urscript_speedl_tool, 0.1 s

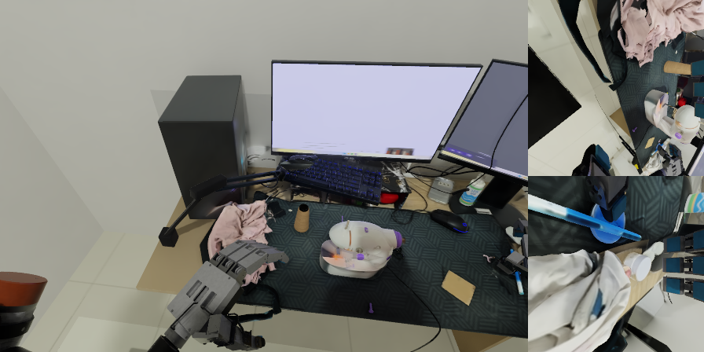R 767 706 416, 40 89 20, -75 44 -48, 83, tips -99 -57 141, -129 -154 145, -100 -170 142, -73 -188 139. L -22 589 216, 42 91 0, 10 -5 99, 145, tips -105 36 147, -158 206 126, -127 222 126, -95 235 127. Base. Camera 743, -1 66 75, 100 1 0

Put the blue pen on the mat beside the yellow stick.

speedl(in_tool([0.002, 0.040, -0.025, 0.00, 0.00, 0.00]), a=5) # right
rq_move(94) # right
set_thumb([0.000, 0.000, 0.000]) # right
set_index([0.000, 0.000, 0.000]) # right
set_middle([0.000, 0.000, 0.000]) # right
set_ring([0.000, 0.000, 0.000]) # right
speedl(in_tool([0.000, 0.000, 0.000, 0.00, 0.00, 0.00]), a=5) # left
rq_move(1) # left
set_thumb([0.000, 0.000, 0.000]) # left
set_index([0.000, 0.000, 0.000]) # left
set_middle([0.000, 0.000, 0.000]) # left
set_ring([0.000, 0.000, 0.000]) # left
set_base([0.000, 0.000, 0.00])
